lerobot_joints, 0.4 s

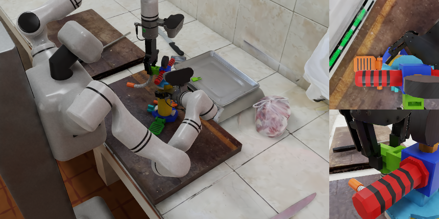R joints 26 96 -95 -88 -85 -69 121, 361 -10 169, 17 86 -49, 98 -19 0, 58. L joints -106 -77 134 60 74 102 -185, 333 39 253, 0 1 -100, -85 -52 -1, 29. Camera -221 -833 1010, 42 60 -68, 82 -58 0
{"right_j1.pos": 26.4, "right_j2.pos": 96.3, "right_j3.pos": -94.7, "right_j4.pos": -88.2, "right_j5.pos": -85.5, "right_j6.pos": -68.5, "right_j7.pos": 121.2, "right_grip.pos": 93, "left_j1.pos": -105.9, "left_j2.pos": -77.4, "left_j3.pos": 134.3, "left_j4.pos": 60.3, "left_j5.pos": 73.6, "left_j6.pos": 101.9, "left_j7.pos": -184.8, "left_grip.pos": 47}

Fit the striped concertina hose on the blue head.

{"right_j1.pos": 26.4, "right_j2.pos": 96.3, "right_j3.pos": -94.7, "right_j4.pos": -88.2, "right_j5.pos": -85.5, "right_j6.pos": -68.5, "right_j7.pos": 121.2, "right_grip.pos": 70, "left_j1.pos": -109.0, "left_j2.pos": -75.5, "left_j3.pos": 133.2, "left_j4.pos": 56.4, "left_j5.pos": 72.0, "left_j6.pos": 106.1, "left_j7.pos": -182.8, "left_grip.pos": 46}
